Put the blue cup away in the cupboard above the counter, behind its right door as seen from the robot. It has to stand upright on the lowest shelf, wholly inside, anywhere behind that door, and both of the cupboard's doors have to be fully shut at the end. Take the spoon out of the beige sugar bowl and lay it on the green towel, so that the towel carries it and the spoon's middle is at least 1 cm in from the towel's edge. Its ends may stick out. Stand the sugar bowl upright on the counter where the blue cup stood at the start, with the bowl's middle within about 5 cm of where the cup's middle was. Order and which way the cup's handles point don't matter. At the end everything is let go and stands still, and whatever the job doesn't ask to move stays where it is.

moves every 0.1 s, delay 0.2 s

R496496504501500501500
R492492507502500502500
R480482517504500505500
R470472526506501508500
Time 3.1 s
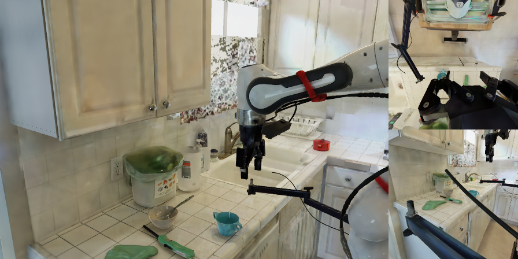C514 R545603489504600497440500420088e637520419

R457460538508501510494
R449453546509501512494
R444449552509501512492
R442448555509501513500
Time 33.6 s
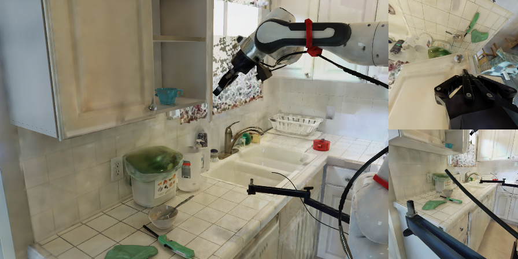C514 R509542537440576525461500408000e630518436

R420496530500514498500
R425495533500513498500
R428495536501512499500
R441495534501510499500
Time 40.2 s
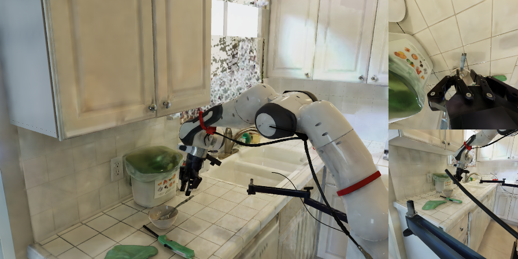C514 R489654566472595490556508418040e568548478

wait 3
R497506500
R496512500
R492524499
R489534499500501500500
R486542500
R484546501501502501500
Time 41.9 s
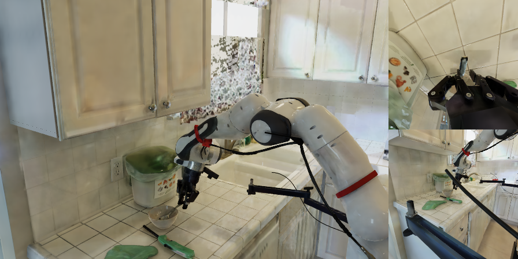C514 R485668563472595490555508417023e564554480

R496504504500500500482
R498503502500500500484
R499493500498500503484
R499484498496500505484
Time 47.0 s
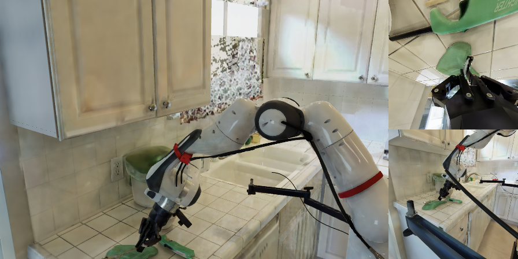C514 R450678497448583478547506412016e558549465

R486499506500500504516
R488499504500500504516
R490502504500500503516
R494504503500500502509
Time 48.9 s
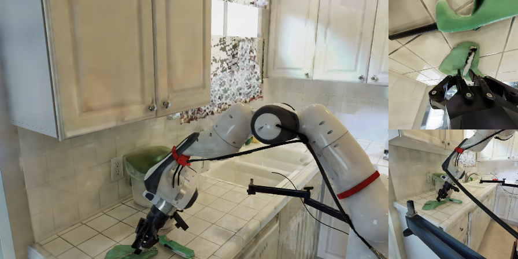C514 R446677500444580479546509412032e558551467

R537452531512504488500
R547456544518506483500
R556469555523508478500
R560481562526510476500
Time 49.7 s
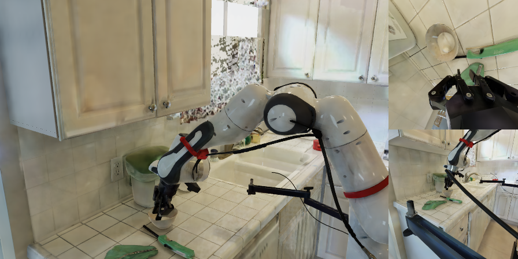C514 R468659530471594517543528414041e563539455

R518510521507504494500
R510508511504503496500
R505505505503502498500
R504503503502502498500
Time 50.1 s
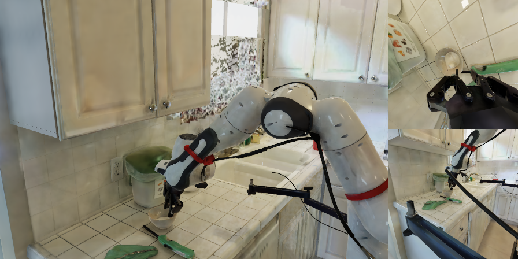C514 R474661536477595523542531415044e562540454

R504503503502502498500
R504503503502502498500
R504503502
R502503501
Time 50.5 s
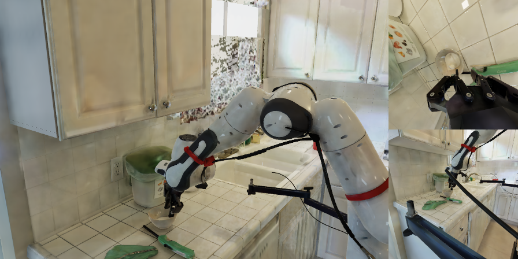C514 R474661537478595524542531415044e561540454

R501501501
hold
hold
hold
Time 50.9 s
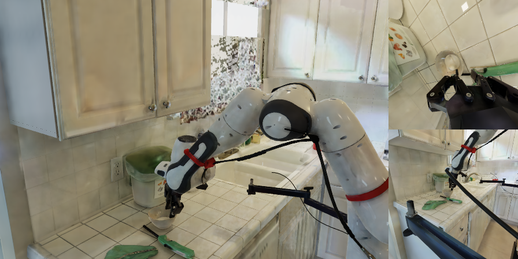C514 R475662537479595525541532415044e561540453

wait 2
R499505500
R498510501
R496520504
R494530506
R491536507
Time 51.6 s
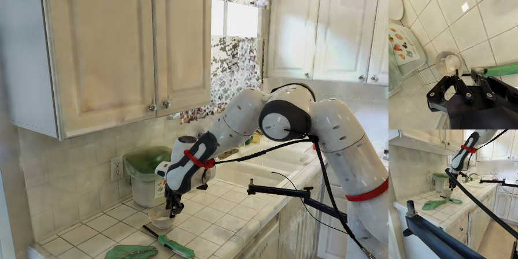C514 R475663537479594525541532415044e560542454

R488539509
R487529509
R488517507
R488507505498500503500
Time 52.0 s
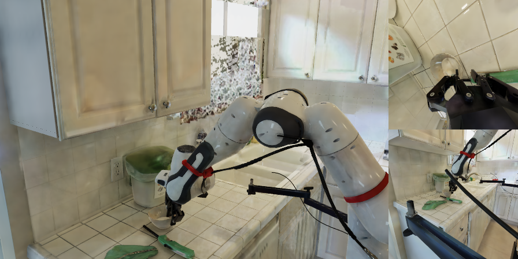C514 R475673538481595526542532415044e556546455

R489501503498500503500
R490499502497500503460
R492500502497500502460
R494501502498499501460
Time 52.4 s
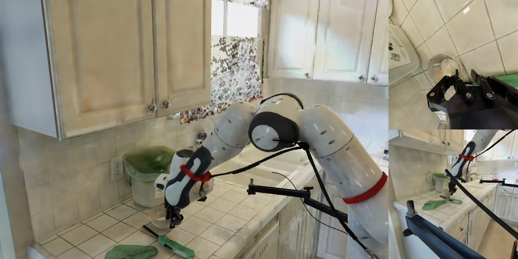C514 R474675539480594526541533415041e555548457

R497502501499499500468
R499502500499499500477
R500502498499499499487
R501494498499499499495
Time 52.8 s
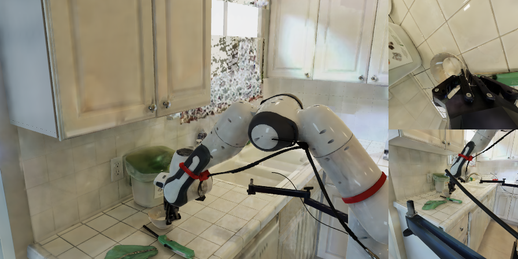C514 R472675540478594525541532415005e555549458

R501488498499500499495
R506477498499500499495
R511466498
R525465496
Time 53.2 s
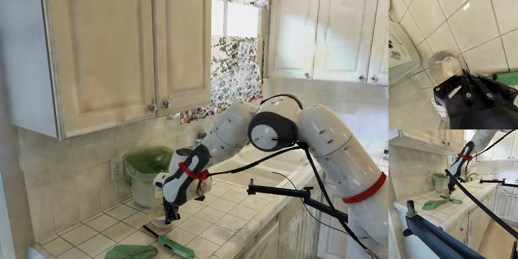C514 R471673540478594525541532415005e556548458

R537467494
R543476490
R543483488
R533488488
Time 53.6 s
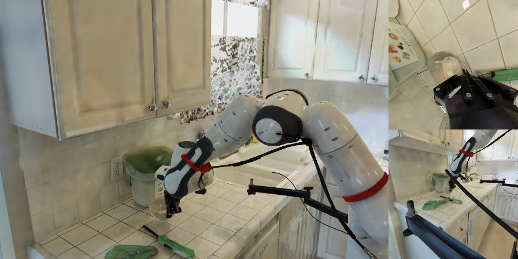C514 R475667541477594524540532414005e559544458

R524490490
R517491493
R513492495
R512492495
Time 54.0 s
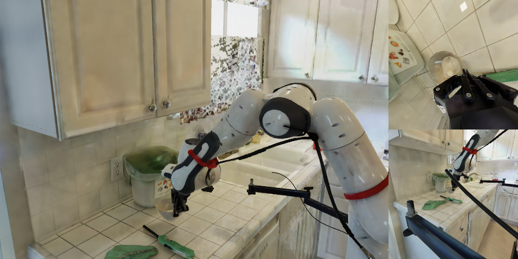C514 R481666539479595523541530414005e562540457

R511492496
R510492496
R508494496
R505497497
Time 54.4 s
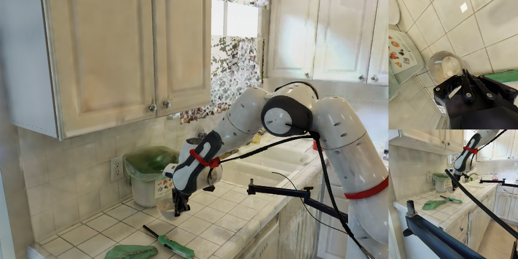C514 R482664539479595524542531415005e564539456

R502500498
hold
R498502502
R498502503
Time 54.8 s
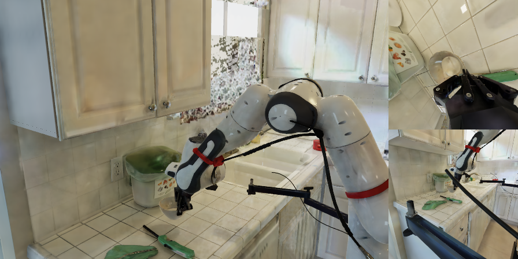C514 R484663537479595524542531415005e565537455

R498501503
R498501503
R498502502
R497502502
R497502502
R497502502
R505502501501501500495
R512502500501502500495
R531503496500505500495
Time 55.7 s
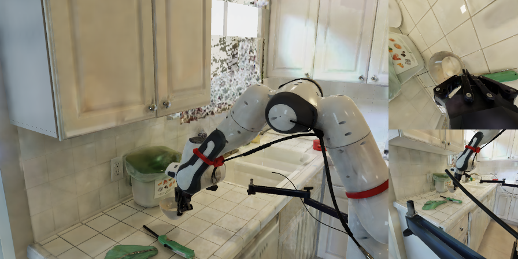C514 R484663537479595524541531414005e565537455

R550503491500507500495
R571502484499509500495
R586499478499511500495
R594496473498512501495
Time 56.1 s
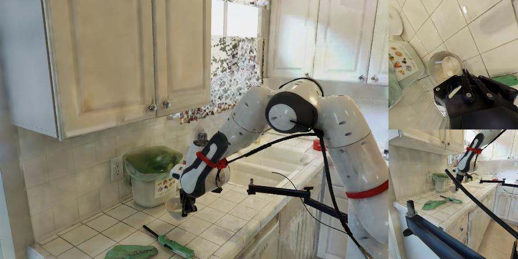C514 R494666539481594528536533413005e567535454

R596495470498512502495
R586497469497511502495
R574501469497509502495
R552507473497506502495
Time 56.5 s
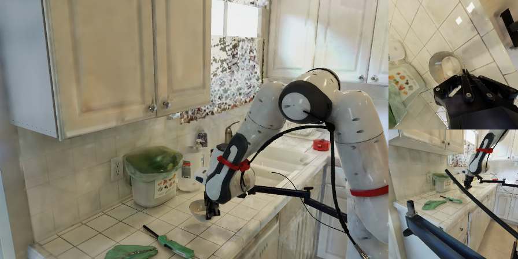C514 R523667534486594531523534409005e576528452

R535513478497504503495
R520518485498502502495
R512521491498502502495
R508515496
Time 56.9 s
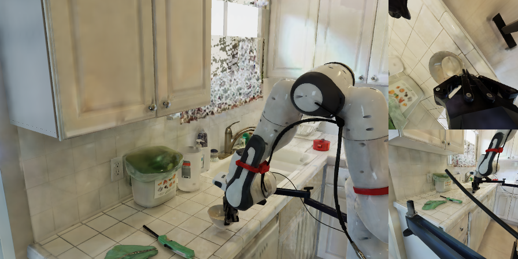C514 R532671529487594530519532407005e581526452

R506510498
R505505499
R504502499
R504502498499500500533
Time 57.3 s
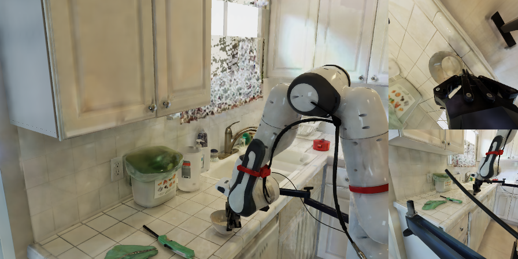C514 R533675528486594530518532407005e580527455

R504501498499500500533
R504501498500499500531
R504500498500499500522
R504494497500499500513
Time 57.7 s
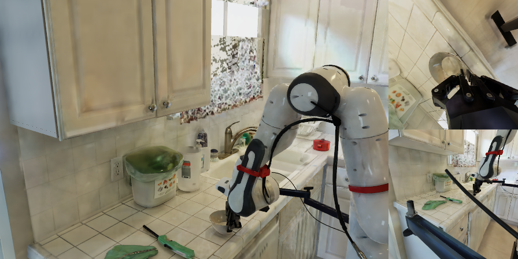C514 R534675528486594530517532407029e580527455

R504487495500500500505
R505470490
R506456483
R505441469498500501524e559470447
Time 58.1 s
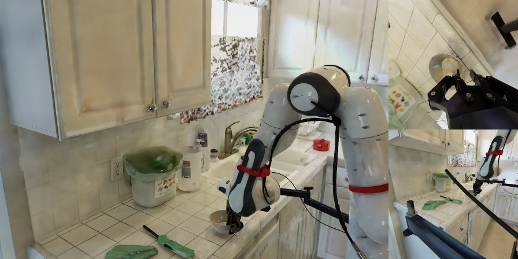C514 R535673529486594531518534407038e581526453

R505430457496500501524e563472422
R506428451494501501540e564477408
R505422447494501502531e565484395
R500421449495500503529e563488396
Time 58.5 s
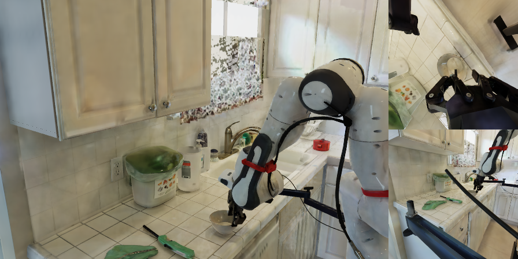C514 R538664527489594533519534408063e585523442

R493417453496499505521e563492398
R486420460498499507512e561493408
R482425464498499508500e558495421
R479434468498498509500e553496435
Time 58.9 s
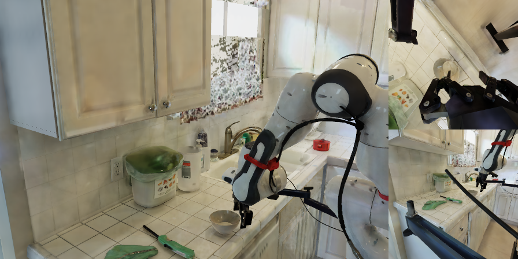C514 R542658522493595531519531407088e590521429

R480446472498498509500e546497450
R485461478499498507500e535499465
R492476485499499504500
R498488492
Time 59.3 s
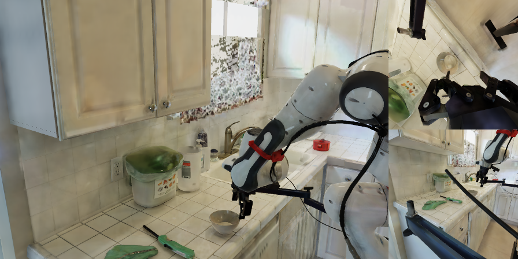C514 R538646516487594530518532407088e596520419

R499493496
R498494497
R497494497
R496494497
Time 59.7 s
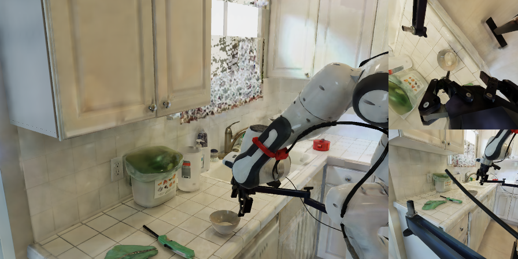C514 R538645515486594530518533407088e600520415

R496495498
R496496499
R497497500
R497498501
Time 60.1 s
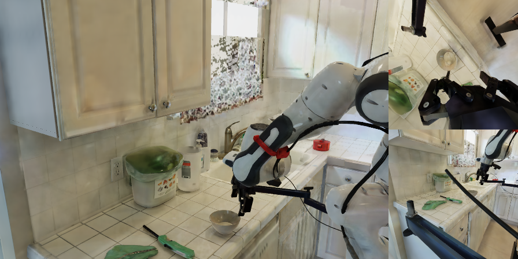C514 R538644514486594530518532407088e601520415

R498499501
hold
hold
hold
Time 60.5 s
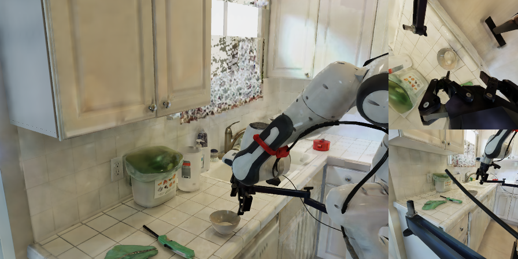C514 R537643514485594530518532407088e601520414

hold
hold
hold
hold
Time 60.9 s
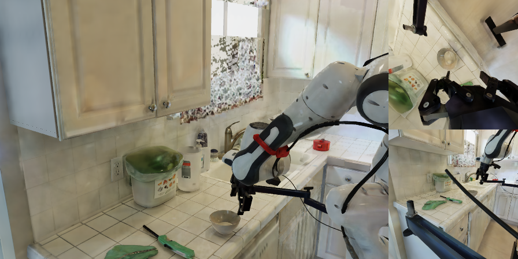C514 R537643514485594530518532407088e601520414

hold
hold
hold
hold
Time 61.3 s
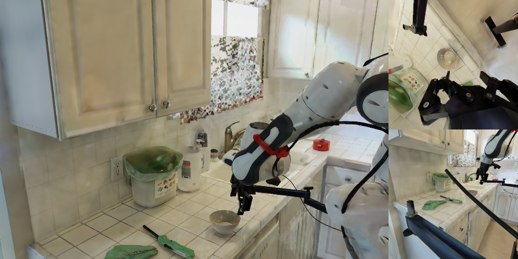C514 R537643514485594530518532407088e601520414

hold
hold
hold
hold
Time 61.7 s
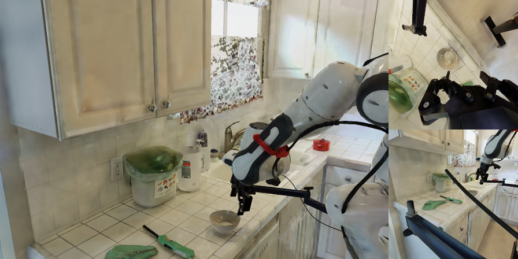C514 R537643514485594529518532407088e601520414

done
